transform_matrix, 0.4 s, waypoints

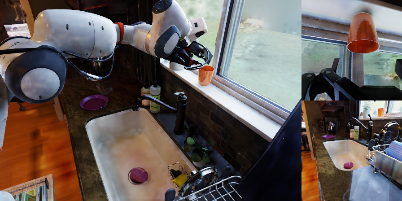R 829 209 419, 69 20 -70, -28 96 -1, 89. Camera 286 -447 726, 35 77 -54, 91 -41 0
matrix: -0.665 -0.284 0.691 0.829 -0.206 0.959 0.196 0.209 -0.718 -0.012 -0.696 0.419; gripper: 0.089

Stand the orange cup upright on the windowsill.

matrix: -0.678 -0.292 0.674 0.823 -0.204 0.956 0.209 0.212 -0.706 0.004 -0.708 0.409
